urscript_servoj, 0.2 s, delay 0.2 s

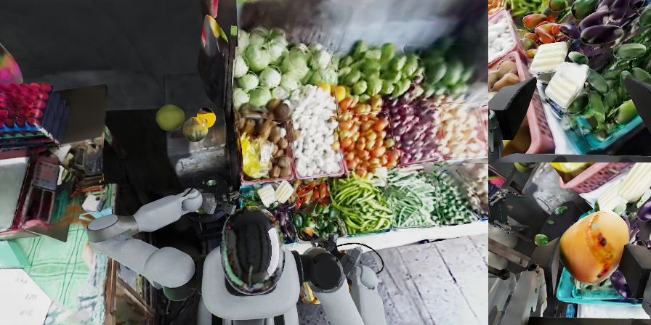R joints -126 68 64 109 56 -18 -59, 203 -296 665, 74 61 -29, 26 -65 -71, 47. L joints 2 -32 65 -110 -2 -15 23, 362 -5 659, 8 -82 -57, -68 37 -63, 81. Camera -94 26 1868, 50 -3 -86, -6 -100 1
servoj([-2.2001, 1.1926, 1.1167, 1.9037, 0.9770, -0.3128, -1.0283]) # right
rq_move(132) # right
servoj([0.0274, -0.5566, 1.1299, -1.9209, -0.0279, -0.2555, 0.4047]) # left
rq_move(46) # left

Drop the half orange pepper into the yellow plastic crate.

servoj([-2.3664, 1.2501, 1.2350, 1.7727, 1.0401, -0.3467, -1.0953]) # right
rq_move(159) # right
servoj([-0.0169, -0.5147, 1.0649, -1.7077, -0.1884, -0.3234, 0.7773]) # left
rq_move(31) # left
